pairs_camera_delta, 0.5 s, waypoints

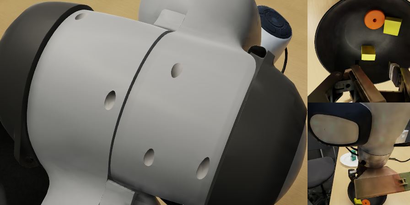R 84 47 961, -28 50 82, -54 62 -57, 50. Camera 856, 0 -64 -77

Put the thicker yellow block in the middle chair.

position x=+2 y=+17 z=+29 rotation rx=-0.1 ry=+0.2 rz=+0.4 grip=-1
